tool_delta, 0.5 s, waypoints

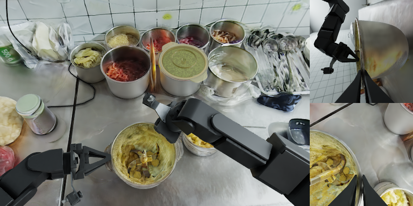R 11 622 332, -46 85 26, 49 -1 87, 10. L -131 615 232, 95 20 22, -21 98 -1, 6. Camera 790, 0 83 56, 100 0 0

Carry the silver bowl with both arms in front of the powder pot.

R325533397501498501490 L609465670500501497494
